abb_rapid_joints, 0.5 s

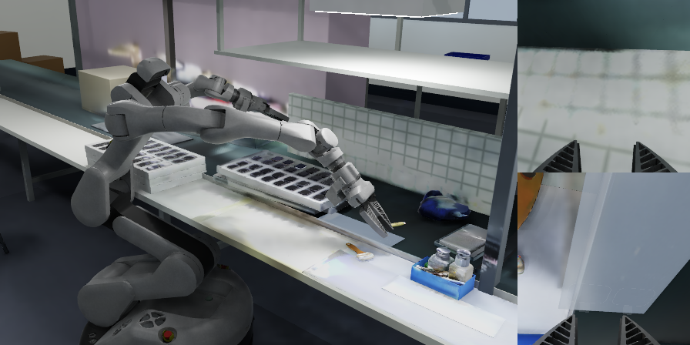R joints 47 3 -126 -35 -19 19 44, 824 -40 64, 67 -8 -74, 21 97 9, 34. L joints 117 28 -89 -165 53 -23 -70, 298 560 228, 67 58 -46, -72 67 -20, 43. Camera 974 -1606 810, -32 88 -34, 94 34 0
T_ROB_R: MoveAbsJ [47.3,3.0,-125.8,-35.4,-19.4,18.7,43.5], vmax, fine, tool0;
T_ROB_R: g_MoveTo 33.8;
T_ROB_L: MoveAbsJ [117.4,27.7,-89.1,-164.5,53.1,-23.3,-70.3], vmax, fine, tool0;
T_ROB_L: g_MoveTo 43.1;

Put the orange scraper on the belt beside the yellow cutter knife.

T_ROB_R: MoveAbsJ [49.2,5.3,-127.4,-34.2,-1.4,15.9,62.8], vmax, fine, tool0;
T_ROB_R: g_MoveTo 34.9;
T_ROB_L: g_MoveTo 43.2;
